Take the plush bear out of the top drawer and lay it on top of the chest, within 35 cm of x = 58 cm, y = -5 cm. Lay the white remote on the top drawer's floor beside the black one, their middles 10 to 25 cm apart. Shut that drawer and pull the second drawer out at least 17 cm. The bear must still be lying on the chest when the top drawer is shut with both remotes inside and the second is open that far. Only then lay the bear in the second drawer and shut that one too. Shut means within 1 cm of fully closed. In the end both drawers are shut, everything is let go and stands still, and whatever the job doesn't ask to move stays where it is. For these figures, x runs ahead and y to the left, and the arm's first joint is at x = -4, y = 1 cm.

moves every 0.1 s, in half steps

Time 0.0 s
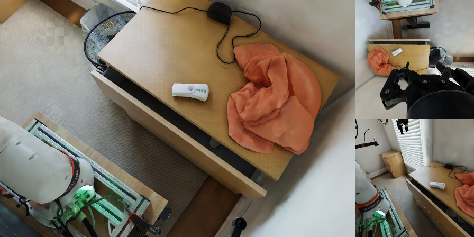C571 R443632387511599489421515560089e406568278

R515514486
R528530471502500501500
R561560442506500502500
R585582418510498501500
R603598397515498501500
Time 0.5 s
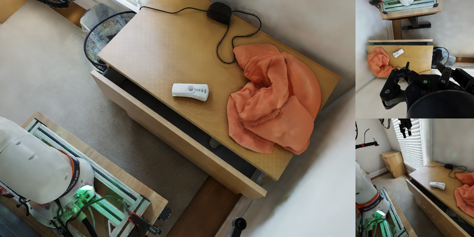C571 R452640380509599488422515561089e405568275

R607606383515496501500
R605610378517496499500
R600610379517496499500
R599612383517496499500
R600612385515496499500
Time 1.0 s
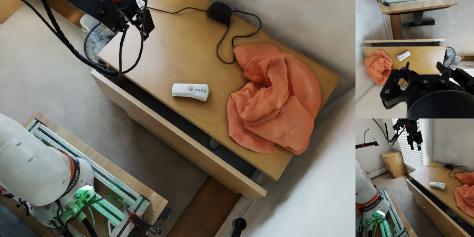C571 R472662360507600496422508562089e402569265

R602612388516494497500
R603612389514494496500
R605614391514494496500
R606614394512494495500
R607618398511496497500
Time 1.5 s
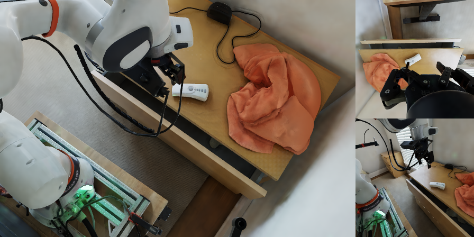C571 R489681341506600504422502562089e403570263

R609622399509496497500
R612626400509496499500
R614628402509496499500
R614630402509496499500
R616632403509496499500
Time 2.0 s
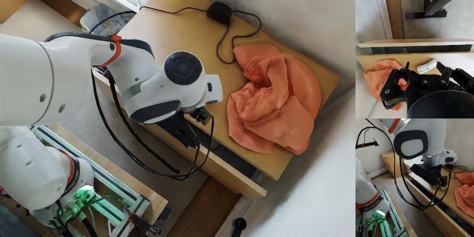C571 R507703322505599512421496562089e419568272

R616630407505496497500
R621626411503496497500
R614612421499494496500
R605602429497494495500
R585580446497494495500
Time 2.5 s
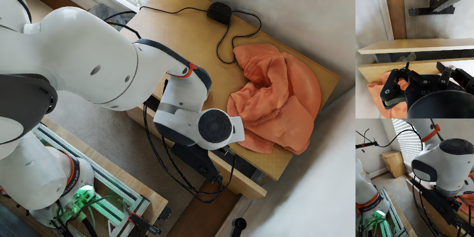C571 R522723306504598518421492561089e442574292

R567560461
R546536481
R531516495
R522504503
R515498505
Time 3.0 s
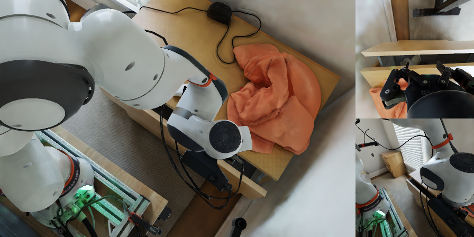C571 R529731300505599516420494560089e451580298

R513496504
R511496504
R510498501
R506500502
hold
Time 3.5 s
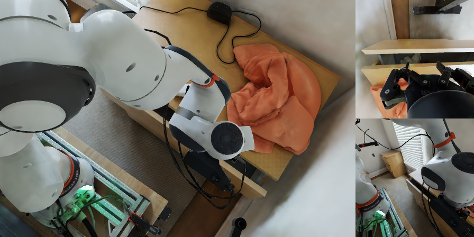C571 R531731301505598518420494560089e452580297

hold
hold
hold
hold
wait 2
R500512500
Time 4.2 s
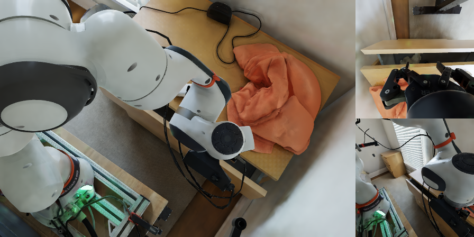C571 R531731301505598518420493559089e452581298

R501524503
R502550507
R504570506
R509586505
R512594502
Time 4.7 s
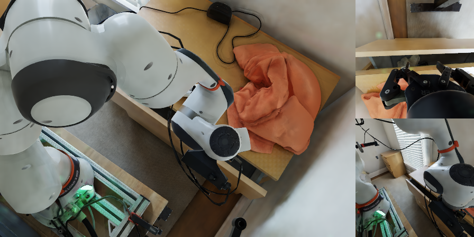C571 R530738304504598521420491559089e457585300

R515588499492500498500
R515578499492500498500
R516558497493500496500
R516542495495500496500
R515522492495500496500
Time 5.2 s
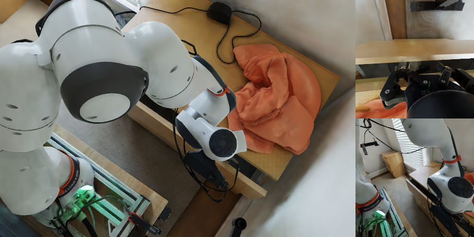C571 R530753306502598520420490559089e466594304

R514510490496500494500
R509500486496500494500
R504498482496500494500
R492496468492500498500
R479496455490500499500
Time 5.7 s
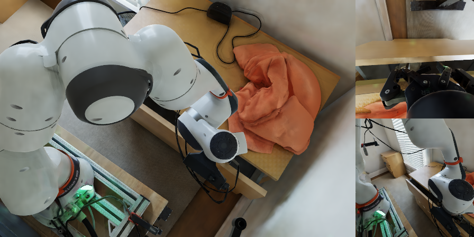C571 R531754305503598520420490559089e468595304

R456498429484500503500
R433496401479500508500
R411496372475500511500
R396496355470500514500
R389494348470500515500
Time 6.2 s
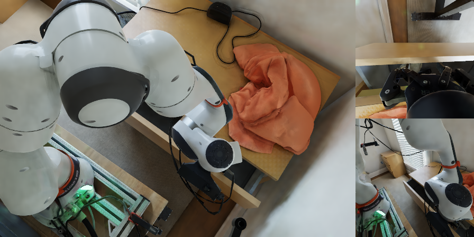C571 R523755293498599514420490559089e467594303

R389492350467500517500
R394488360468500515500
R399486370468500513500
R416484397474500510500
R432482419479500508500
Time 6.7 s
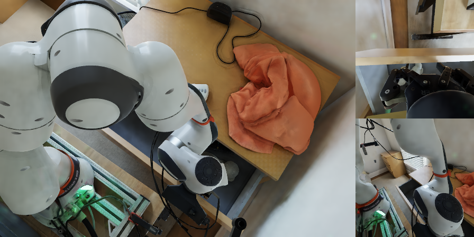C571 R507756271488599500420490560089e466593302

R448482439484500505500
R460482454484500503500
R469482465487500502500
R474484470487500500500
R478484476490500499500
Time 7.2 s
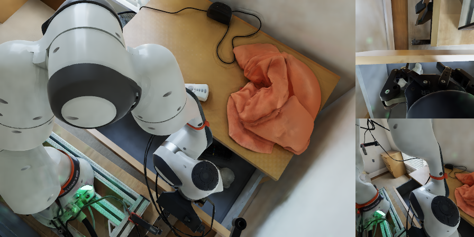C571 R503755266485599496420490560089e466593302

R480486479490502499500
R483482482490502499500
R486478485490502499500
R498462499490502499500
R510446516492502499500
R531420546492502499500
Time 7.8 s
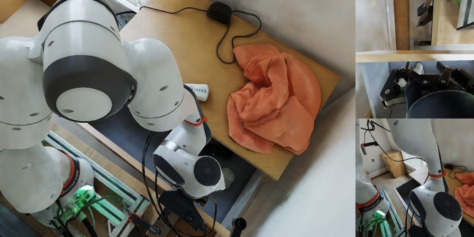C571 R505752266485599492420492560089e463591304

R549400577496502501500
R563388598496502501500
R568386608497504501500
R561398596497504503500
R552410580495506503500
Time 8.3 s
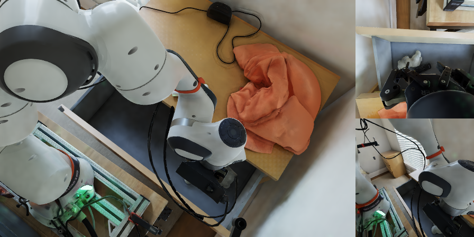C571 R518735284484598491419492558089e451584308

R536432552495506503500
R525448533493506502500
R510466516495504503500
R501478504495504503500
R494486498496504501500
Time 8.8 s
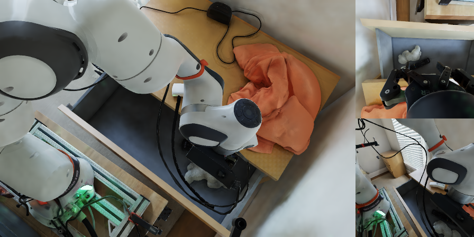C571 R523729290483598491420492559089e448583308

R493488496496504501500
R491488495496504501500
R491488495496504501500
R492490498
R493492502
